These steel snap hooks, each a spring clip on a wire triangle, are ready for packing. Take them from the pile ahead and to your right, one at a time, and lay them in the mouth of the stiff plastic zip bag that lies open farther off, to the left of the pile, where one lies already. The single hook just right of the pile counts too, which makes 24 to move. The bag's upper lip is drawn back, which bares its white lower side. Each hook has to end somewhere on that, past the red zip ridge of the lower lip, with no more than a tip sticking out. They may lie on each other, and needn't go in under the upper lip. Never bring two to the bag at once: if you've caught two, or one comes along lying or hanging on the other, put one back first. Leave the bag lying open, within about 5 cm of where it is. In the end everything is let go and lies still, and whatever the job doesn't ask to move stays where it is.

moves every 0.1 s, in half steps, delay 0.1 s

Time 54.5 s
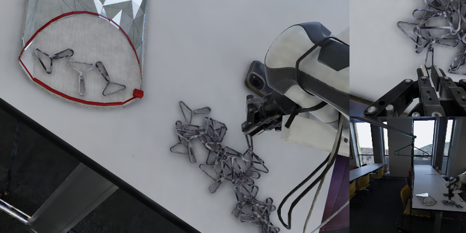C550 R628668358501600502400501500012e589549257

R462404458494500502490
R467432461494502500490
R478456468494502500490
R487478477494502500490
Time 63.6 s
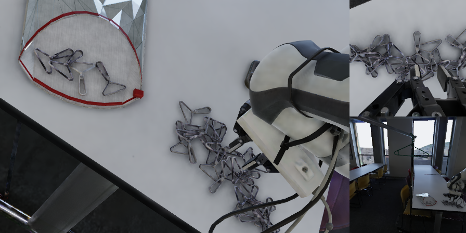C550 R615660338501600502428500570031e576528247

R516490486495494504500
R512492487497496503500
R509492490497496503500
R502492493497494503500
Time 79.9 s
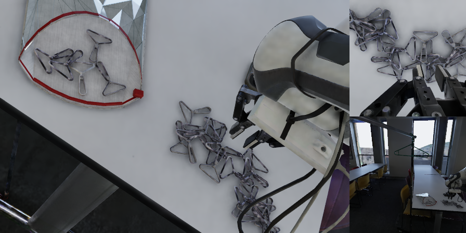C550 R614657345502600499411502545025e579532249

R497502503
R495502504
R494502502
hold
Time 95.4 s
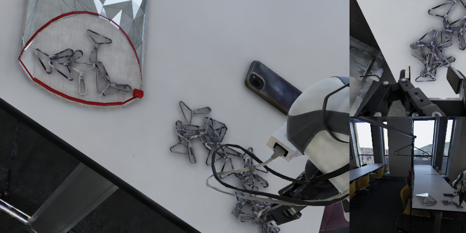C550 R628659318501600499572500569058e570524243

R523492475503518503500
R518494479503516503500
R514494480503514503500
R508494487504510505500
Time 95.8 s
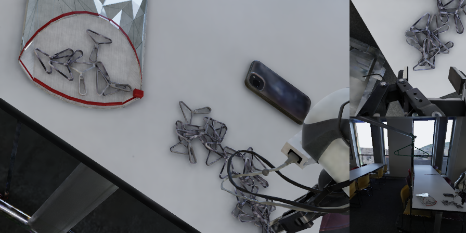C550 R632658315502600499577499564063e571524243

R504494488504508505500
R504494488503508503500
R506494487503508503500
R508494487503508503500
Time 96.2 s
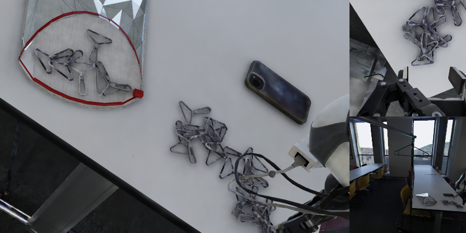C550 R635658313502600499580499561063e572524243

R506494487503508503500
R501494491503506503500
R495494493504504505500
R492496496504502505500
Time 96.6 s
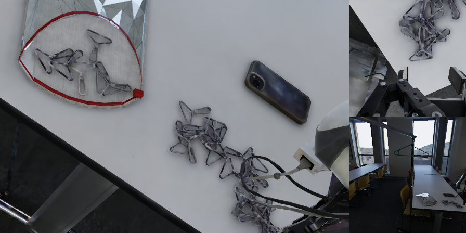C550 R637658312502600499581499558063e572524243

R492496496
R492494496
R493494498
R494494500
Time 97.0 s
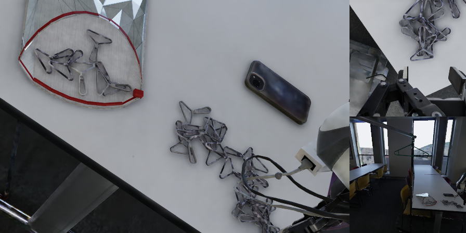C550 R637658311501600499582500557063e573523243

R494498502
hold
hold
hold
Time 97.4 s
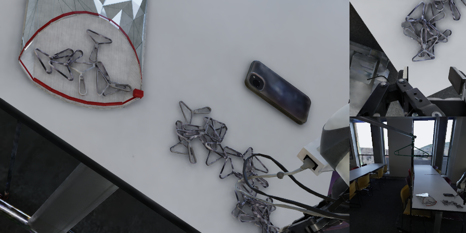C550 R636657311500600501582500557063e573522241

hold
hold
hold
hold
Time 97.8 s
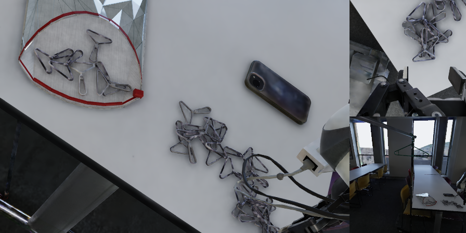C550 R636657311499600501582500558063e573522241

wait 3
R503510501
R503520501
R503534501
R503546503
R506554504
R508556506
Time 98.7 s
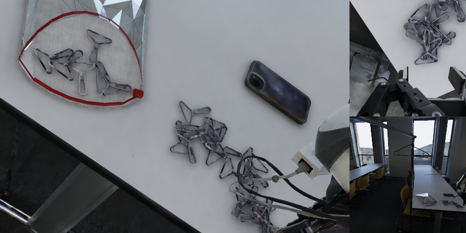C550 R635661311498600501582501557063e574524243

R508548506
R512540509
R510532511
R511528513
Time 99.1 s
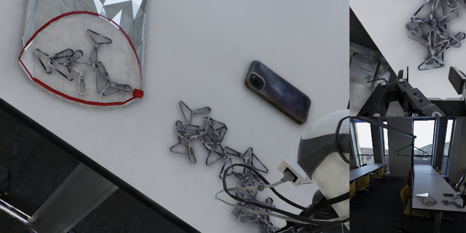C550 R634667310498600500582501557063e574526245

R511522513
R511522513
R511522513
R510520511
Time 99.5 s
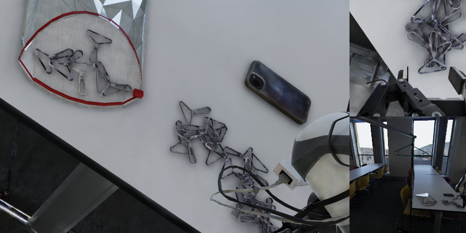C550 R634669311498600500582501557063e575528247

R512520510
R512516510
R510514511
R510512511
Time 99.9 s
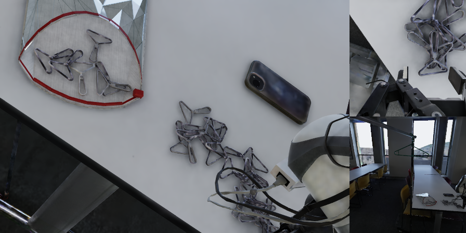C550 R634671310498600500582501557063e575529248

R510510511
R510510511
R510508511
R508508510
R506508506
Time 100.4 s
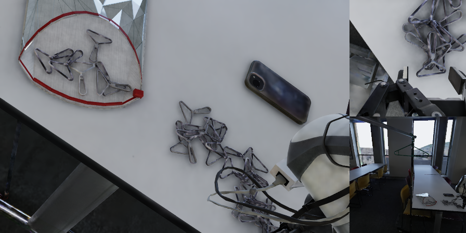C550 R635671311499600501582500558063e575529248

R504504505
hold
hold
hold
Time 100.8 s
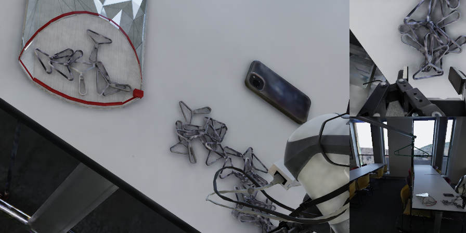C550 R636673312500600500582500558063e575531249

hold
R497498497
R497498497
R497498497
R497498497
R497498497
R497498497
R497498497500502500460
R497498497500502500460
R497498497500502500460
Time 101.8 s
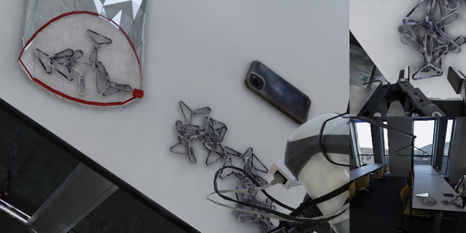C550 R636672312500600501582500558055e575531249

R497498497500500500460
R497498497500500500460
R497498497500500500460
R497498497500500500460
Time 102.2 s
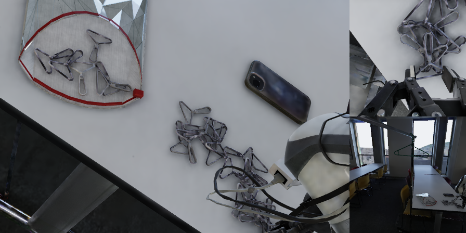C550 R636672312500600501582500558044e575531249

R497498497
hold
hold
hold
